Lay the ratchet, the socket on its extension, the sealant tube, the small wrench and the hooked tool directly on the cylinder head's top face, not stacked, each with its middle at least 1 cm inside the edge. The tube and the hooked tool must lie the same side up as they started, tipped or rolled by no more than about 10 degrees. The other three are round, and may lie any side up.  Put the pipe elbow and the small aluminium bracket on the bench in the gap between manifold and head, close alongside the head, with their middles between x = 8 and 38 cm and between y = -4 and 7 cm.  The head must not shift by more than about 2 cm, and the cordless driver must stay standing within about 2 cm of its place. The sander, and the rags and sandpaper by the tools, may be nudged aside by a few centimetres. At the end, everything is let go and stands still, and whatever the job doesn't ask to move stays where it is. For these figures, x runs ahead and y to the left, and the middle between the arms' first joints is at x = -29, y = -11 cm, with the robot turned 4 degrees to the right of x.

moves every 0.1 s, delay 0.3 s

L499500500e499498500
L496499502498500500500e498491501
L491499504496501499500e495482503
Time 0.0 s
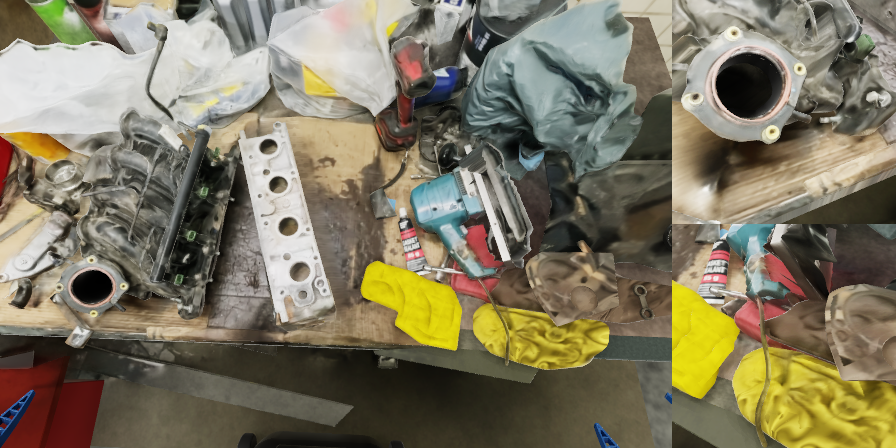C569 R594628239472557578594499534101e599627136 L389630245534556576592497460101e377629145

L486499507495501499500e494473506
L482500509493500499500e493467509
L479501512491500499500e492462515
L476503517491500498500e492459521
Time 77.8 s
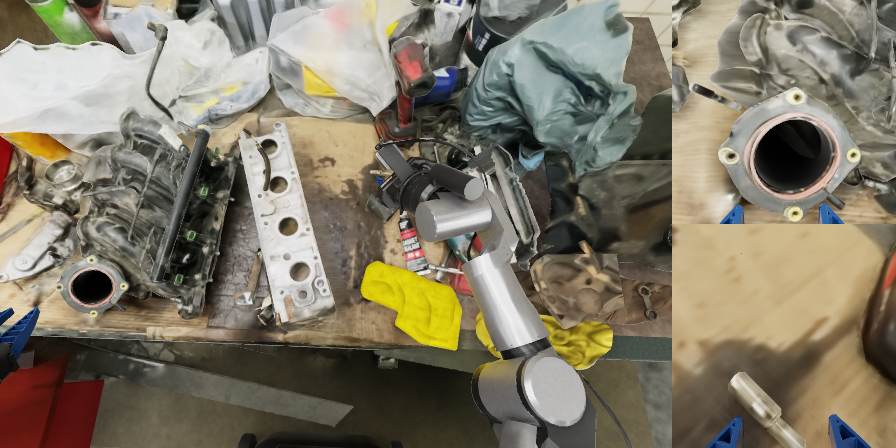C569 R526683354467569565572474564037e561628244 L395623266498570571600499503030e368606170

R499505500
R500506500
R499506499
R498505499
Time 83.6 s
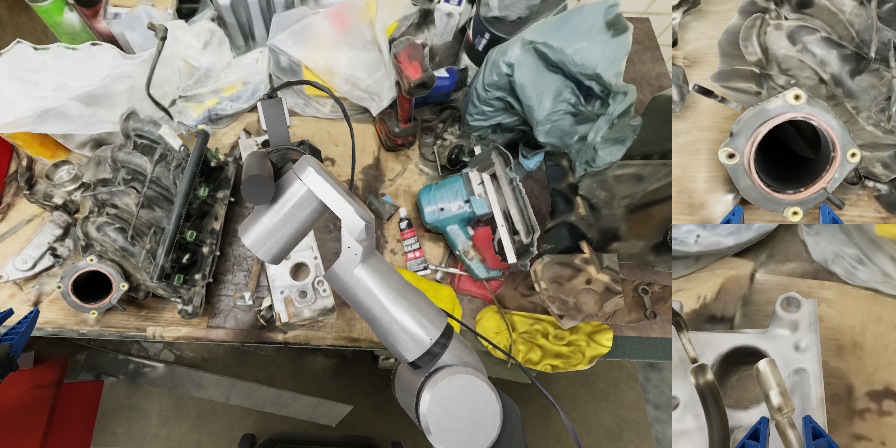C569 R473644343479568570596502527015e528606244 L395623266498570571600499503030e368606170

R498505499
R500505499499501500490
R500505499499502500490
R500506499
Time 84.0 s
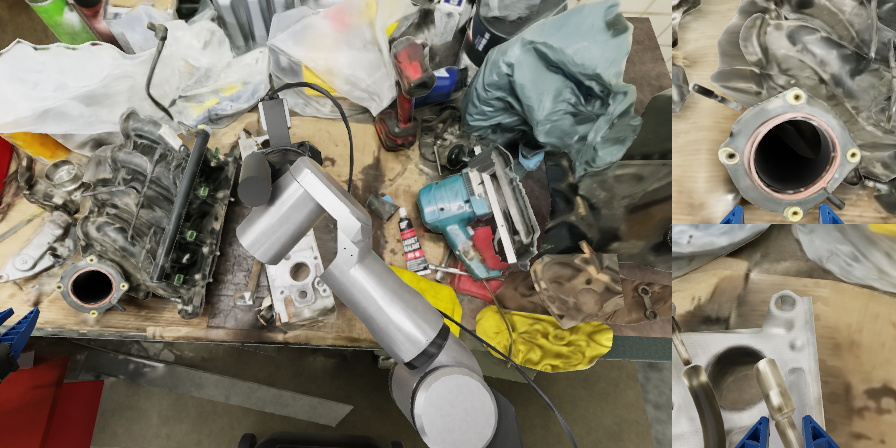C569 R473645343481568571597502525015e527606244 L395623266498570571600499503030e368606170

R500506500500502499490
R500506499
R500506499499502500490
R500506499
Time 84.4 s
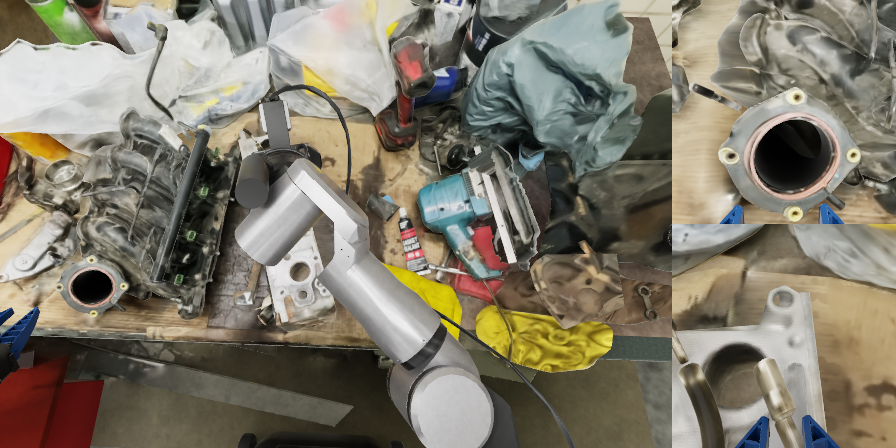C569 R473647343483568571597501522014e526606244 L395623266498570571600499503030e368606170

R500506499500502500490
R500507499500502500490
R500500500500500500490
hold
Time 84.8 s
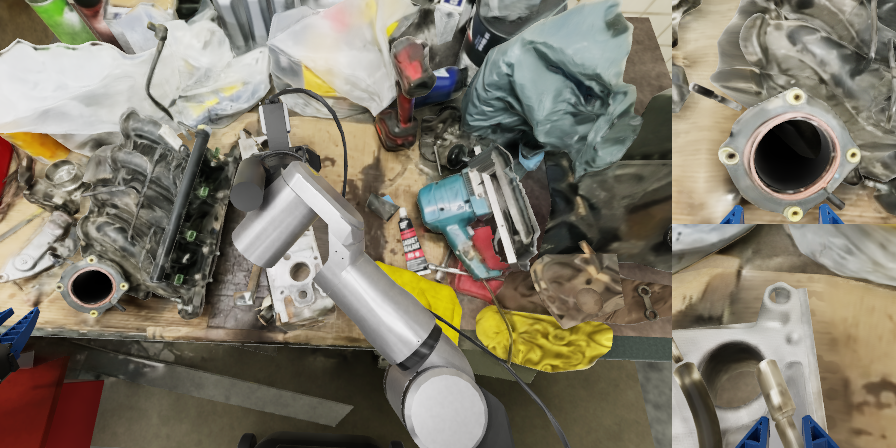C569 R473647343484568572598502520014e525607244 L395623266498570571600499503030e368606170

hold
hold
hold
R500501500500501500518
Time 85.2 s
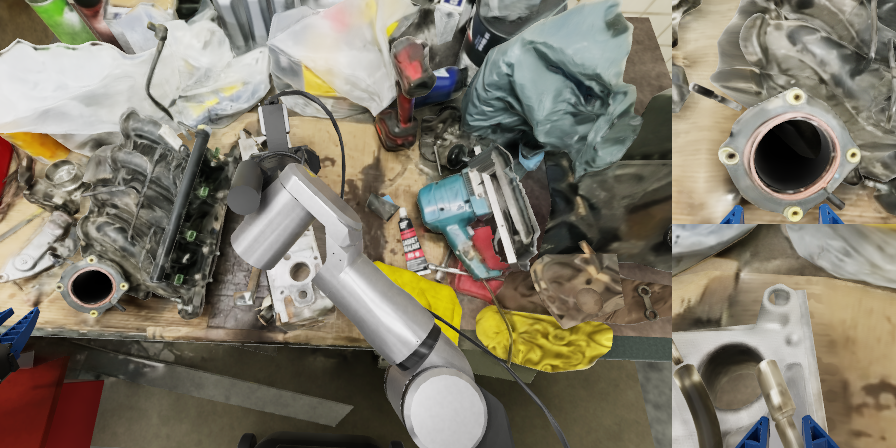C569 R473647343484568572598501520014e525607244 L395623266498570571600499503030e368606170

R500501500500501500518
R500501500500500500515
hold
hold
hold
